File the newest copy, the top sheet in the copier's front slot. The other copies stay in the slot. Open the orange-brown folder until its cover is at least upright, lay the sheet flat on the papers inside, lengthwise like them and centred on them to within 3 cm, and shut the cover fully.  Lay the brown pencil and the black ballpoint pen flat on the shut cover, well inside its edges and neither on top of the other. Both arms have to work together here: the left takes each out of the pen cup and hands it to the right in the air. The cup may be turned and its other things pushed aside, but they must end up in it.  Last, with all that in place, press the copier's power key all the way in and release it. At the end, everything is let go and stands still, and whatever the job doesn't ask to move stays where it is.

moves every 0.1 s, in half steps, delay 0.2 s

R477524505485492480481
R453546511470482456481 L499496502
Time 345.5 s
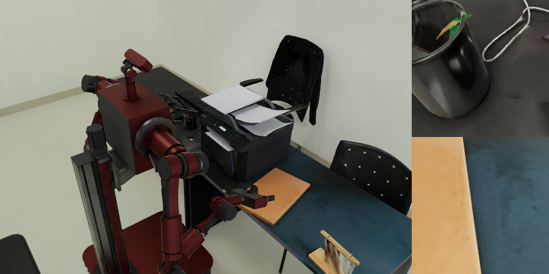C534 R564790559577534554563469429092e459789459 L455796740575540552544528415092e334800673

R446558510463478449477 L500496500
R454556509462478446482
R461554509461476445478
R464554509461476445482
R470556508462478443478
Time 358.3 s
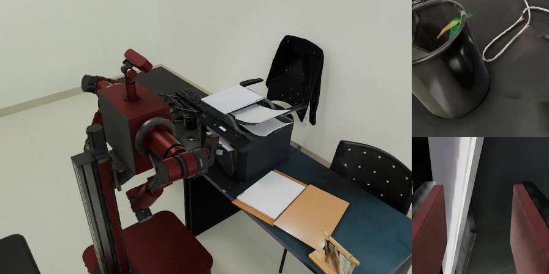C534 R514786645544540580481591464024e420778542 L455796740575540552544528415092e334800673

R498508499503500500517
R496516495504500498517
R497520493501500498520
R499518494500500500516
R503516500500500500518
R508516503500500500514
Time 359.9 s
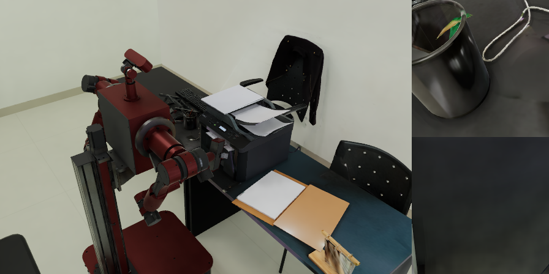C534 R522795649544539581481592466070e428783542 L455796740575540552544528415092e334800673

R489500492
R482496487
R479496485
R479496485
R480494486
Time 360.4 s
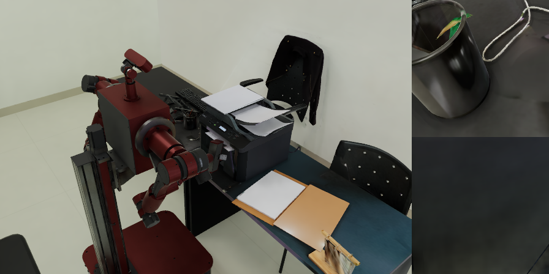C534 R519796648544539581481592466070e426784540 L455796740575540552544528415092e334800673

R482494487
R490498493
hold
hold
hold
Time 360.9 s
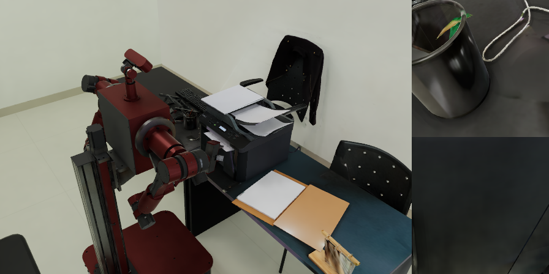C534 R515795645544539581481592466070e422782537 L455796740575540552544528415092e334800673

R502490501
R502482501
R515486510
R525496520
R528504520
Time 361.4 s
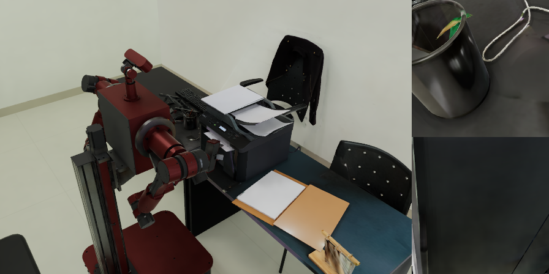C534 R516793645544539581481592466070e422782538 L455796740575540552544528415092e334800673

R524506517
R513516509
R503524502
R497518498
R493508495
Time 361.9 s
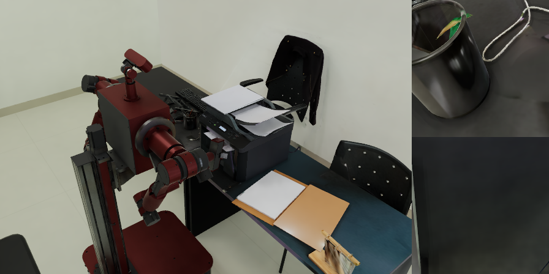C534 R521795649544539581481592466070e427783542 L455796740575540552544528415092e334800673

R489502492
R484498488
R482498487
R482498487
R482496487
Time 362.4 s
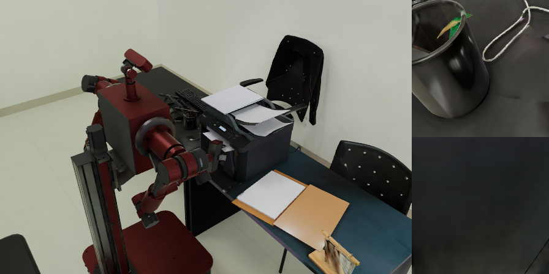C534 R518796647544538581481592467070e425783539 L455796740575540552544528415092e334800673

R482494487
R492488497503500500483
R501482506504500498483
R504480508508500496476
R504480508511500495480
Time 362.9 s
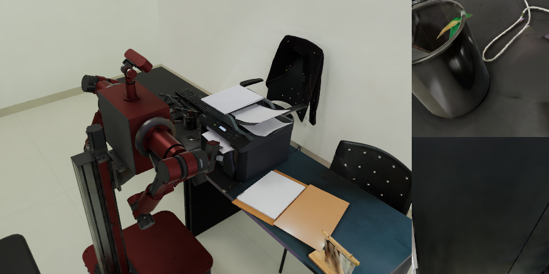C534 R515794645544538581481592467058e422782536 L455796740575540552544528415092e334800673

R505482506510500493474
R504482508510500493479
R503482507511500495481
R502482504509500494486
R502490501505500496491
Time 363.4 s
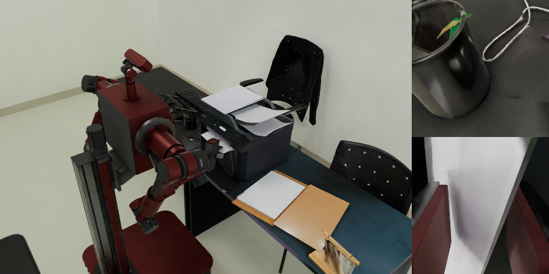C534 R516789647546528584486596476015e425785533 L455796740575540552544528415092e334800673

R502498501501500498492
R500498500500500500493
R500498500500500500493
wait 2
R477496484
R454490467
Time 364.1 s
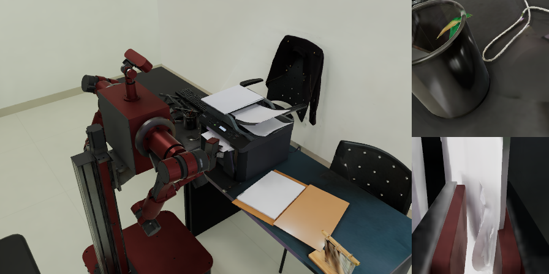C534 R516787647546524585488597479009e424786528 L455796740575540552544528415092e334800673

R436490452503500502493
R426490445506500502493
R418492439507500500493
R416492435508500499493
R414494431510500500493
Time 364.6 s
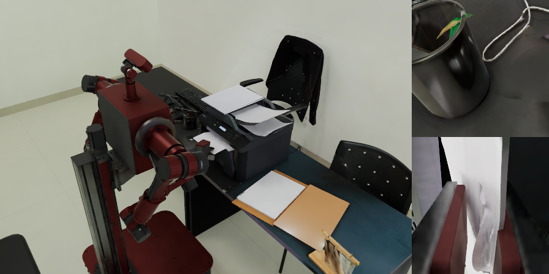C534 R502784637547521586488598482009e416782515 L455796740575540552544528415092e334800673

R411494429510500500493
R410494423509500494493
R411494419510500493493
R424496406509500491493
R437496396510498490493
